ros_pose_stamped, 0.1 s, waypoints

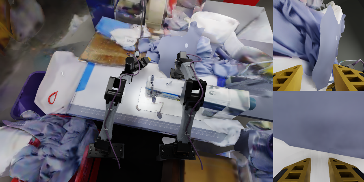R 503 -243 123, 21 -2 -98, -13 -99 -1, 22. L 618 -43 171, 60 -79 -10, -25 -30 92, 42. Camera -84 41 1045, 46 0 -89, 2 -100 1
right_pose: {position: {x: 0.5032, y: -0.2434, z: 0.1232}, orientation: {x: 0.992, y: -0.064, z: 0.105, w: 0.003}}
right_gripper: {position: 0.0221}
left_pose: {position: {x: 0.6182, y: -0.0430, z: 0.1710}, orientation: {x: 0.735, y: 0.096, z: 0.334, w: 0.582}}
left_gripper: {position: 0.0423}

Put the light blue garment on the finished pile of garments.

right_pose: {position: {x: 0.5018, y: -0.2421, z: 0.1389}, orientation: {x: 0.993, y: -0.064, z: 0.095, w: 0.003}}
right_gripper: {position: 0.0224}
left_pose: {position: {x: 0.5909, y: 0.0163, z: 0.2308}, orientation: {x: 0.738, y: 0.086, z: 0.337, w: 0.579}}
left_gripper: {position: 0.0432}
